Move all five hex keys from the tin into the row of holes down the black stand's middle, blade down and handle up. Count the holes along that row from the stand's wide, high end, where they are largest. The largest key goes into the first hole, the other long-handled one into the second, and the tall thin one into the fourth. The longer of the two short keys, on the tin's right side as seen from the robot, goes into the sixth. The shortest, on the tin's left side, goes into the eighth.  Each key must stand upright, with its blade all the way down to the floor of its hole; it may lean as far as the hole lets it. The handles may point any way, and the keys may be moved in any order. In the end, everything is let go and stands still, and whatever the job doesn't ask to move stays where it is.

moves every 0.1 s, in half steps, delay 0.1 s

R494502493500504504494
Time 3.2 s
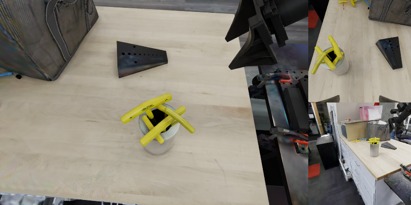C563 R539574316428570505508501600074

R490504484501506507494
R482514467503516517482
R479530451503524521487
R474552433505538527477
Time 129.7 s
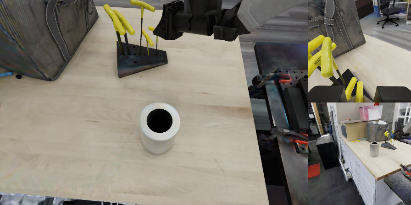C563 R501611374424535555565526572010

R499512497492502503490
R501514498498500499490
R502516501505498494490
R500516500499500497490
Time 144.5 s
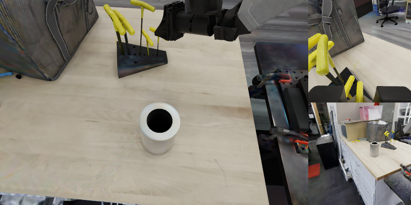C563 R502613374425537555565526571010

R495502497493502506490
R496502500499500502490
R497504503506496496490
R496504500500500500490
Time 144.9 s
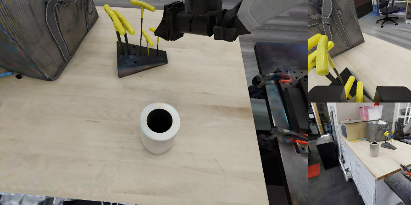C563 R501613374425536556565526571010

R495502497494502504490
R496504500500500500490
R497506501506496496490
R496504500500500500490
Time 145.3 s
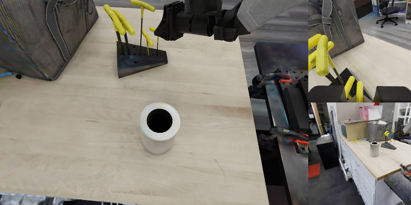C563 R501613374425536556565526571010

R493502497493502506490
R496500498499500502490
R499500502506496496490
R496498498500498500490
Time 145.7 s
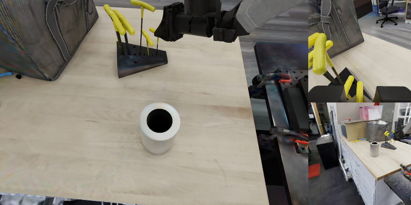C563 R501614374425536556566526571010

R495498496493502506490
R497498497498500499490
R500500500505496494490
R499498497499498497490
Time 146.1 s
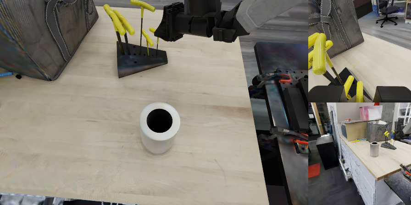C563 R501614374425536556566526571010

R496496494492502503490
R497498497498498499490
R501498498505496494490
R499500497503496495490
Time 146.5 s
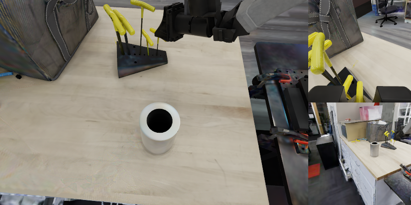C563 R502614374426537556566526570010

R498502495499498497490
R494504495501498498490
R492508494
R490512493503498497490
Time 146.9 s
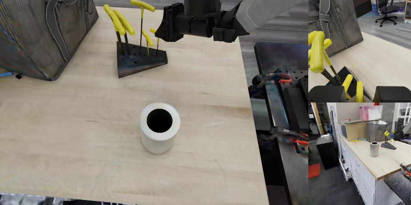C563 R502615374426537556566525571010

R488512492505498498490
R490512493505498498490
R492512494506498496490
R493512492
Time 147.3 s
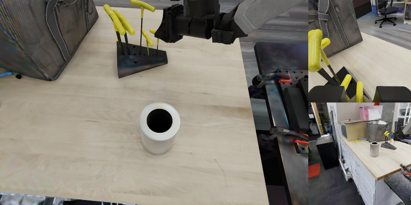C563 R501616375426536557566524571010

R493510490
R493510490
R495510491
R493510490
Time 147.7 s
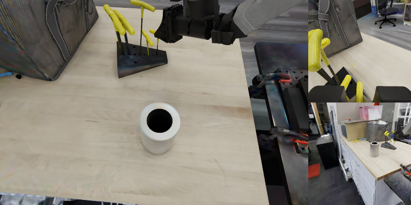C563 R501616375426536557566523571010

R495510491
R494508493
R496506494
R495506496
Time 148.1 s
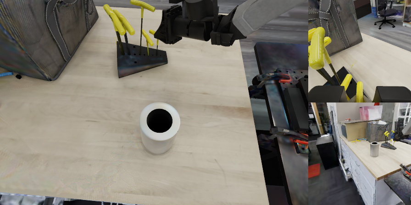C563 R501616375427536558567521571010

R497506497
R497504497
R498504495
R499504497
R499502497497500501514
R499502497497500501510
R499502497497500501510
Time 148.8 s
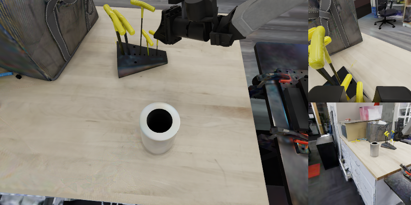C563 R501617375427537558567521571017

R496486500
R494470504501500507500
R496470505501500507500
R496470505503500508500
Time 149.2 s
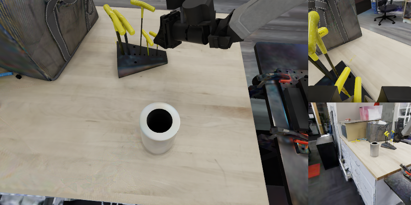C563 R501621374428540557567520571019

R496472505503502508500
R499466502504502506500
R504462500
R512446492
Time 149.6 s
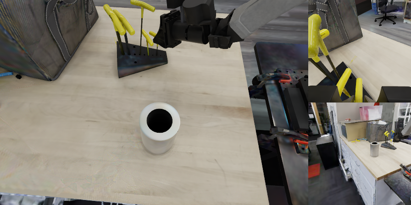C563 R501618374427538557566522572019

R523438484
R538432469500500500508
R552432460500500500508
R560442455500502500513
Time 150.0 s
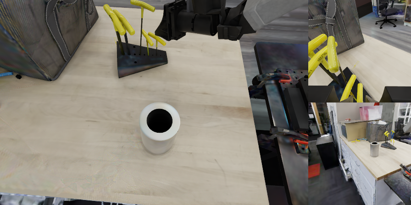C563 R504608371426536556566522572025

R562452456501502498509
R553474465500504496509
R544488476500504496500
R530504487500504496500
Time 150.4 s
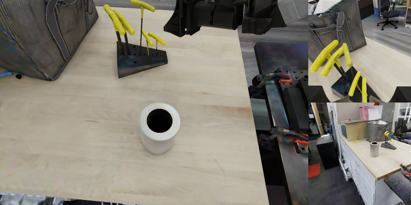C563 R511598364424535555564523573038

R523516493501504494500
R517518497499504493500
R517518497499504493500
R514516498500504496500
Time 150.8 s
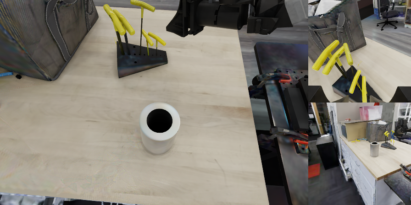C563 R512597363425535556565523573039

R513512500
R512510499
R506502501
hold
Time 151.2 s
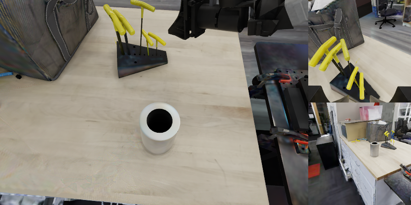C563 R514599363426537557566522572039

hold
hold
hold
hold
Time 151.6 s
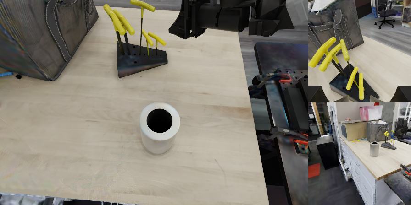C563 R514599363427537557566522571039

hold
hold
hold
hold
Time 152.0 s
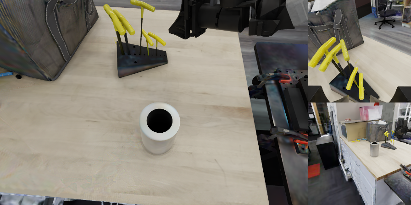C563 R514599363426537557566522571039

hold
hold
hold
hold
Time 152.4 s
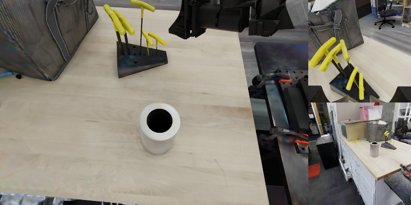C563 R514599363426537557566522571039

hold
hold
hold
hold
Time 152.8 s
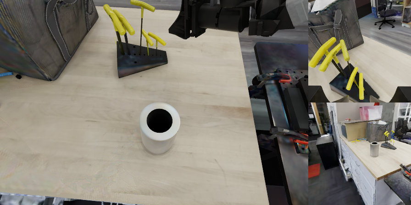C563 R514599363426536557566522571039

done
